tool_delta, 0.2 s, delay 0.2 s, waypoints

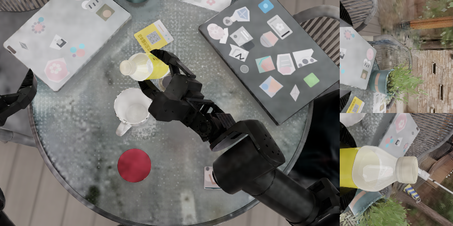R -50 734 299, -62 35 70, 48 -54 69, 59. L -332 664 280, 27 27 92, 96 0 -28, 94. Camera 873, 0 97 24, 100 0 0

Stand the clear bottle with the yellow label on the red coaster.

R553504461507506525459
